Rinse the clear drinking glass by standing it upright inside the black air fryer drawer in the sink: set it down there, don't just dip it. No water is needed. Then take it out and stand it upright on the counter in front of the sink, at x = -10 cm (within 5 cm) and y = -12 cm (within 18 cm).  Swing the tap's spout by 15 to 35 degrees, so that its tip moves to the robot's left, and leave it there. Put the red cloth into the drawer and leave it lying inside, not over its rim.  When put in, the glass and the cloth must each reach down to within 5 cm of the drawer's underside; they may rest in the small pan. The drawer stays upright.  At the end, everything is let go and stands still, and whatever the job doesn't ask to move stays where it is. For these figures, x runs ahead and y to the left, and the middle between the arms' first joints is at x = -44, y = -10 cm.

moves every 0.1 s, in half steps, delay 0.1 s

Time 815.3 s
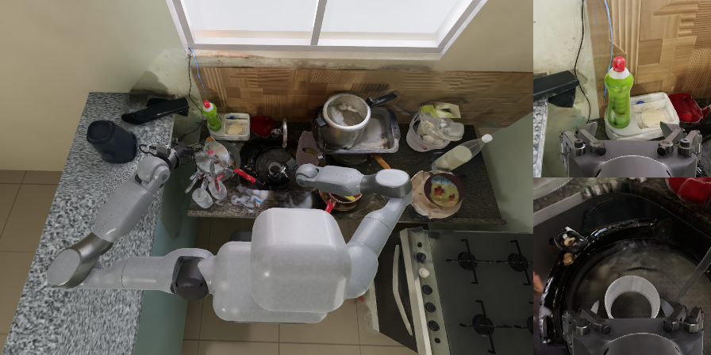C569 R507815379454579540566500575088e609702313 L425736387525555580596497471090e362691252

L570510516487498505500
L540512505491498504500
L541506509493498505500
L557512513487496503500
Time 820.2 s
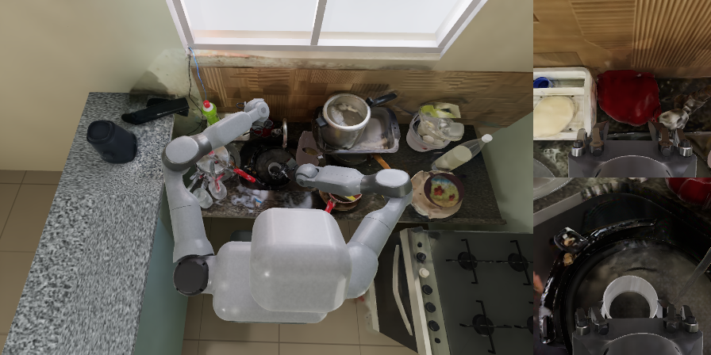C569 R507815379455580540566500575067e610701313 L492773419502593538600500495058e428680333

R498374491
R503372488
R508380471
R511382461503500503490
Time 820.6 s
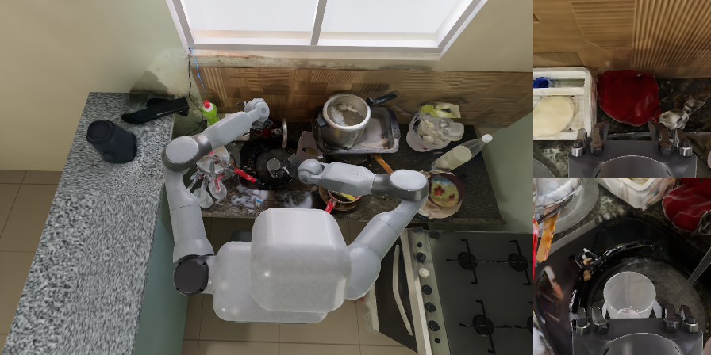C569 R508794374455580539566501575062e616692308 L492773419502593538600500495058e428680333

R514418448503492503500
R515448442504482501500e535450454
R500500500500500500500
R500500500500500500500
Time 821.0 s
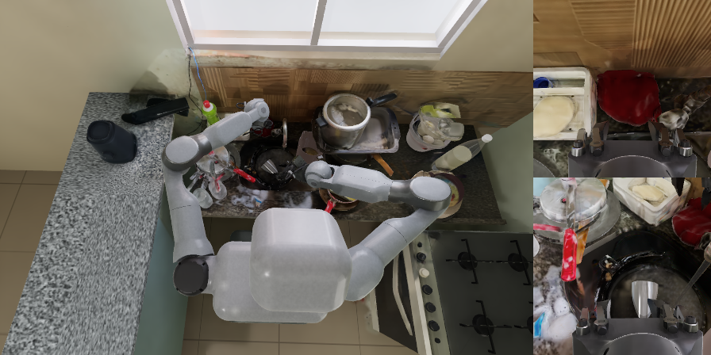C569 R509780365451579538562501578056e623684300 L492773419502593538600500495058e428680333

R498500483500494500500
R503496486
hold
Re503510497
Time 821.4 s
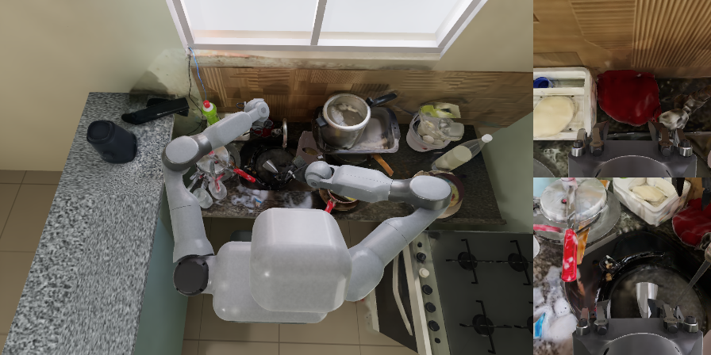C569 R509780364451579537561501579056e623683300 L492773419502593538600500495058e428680333

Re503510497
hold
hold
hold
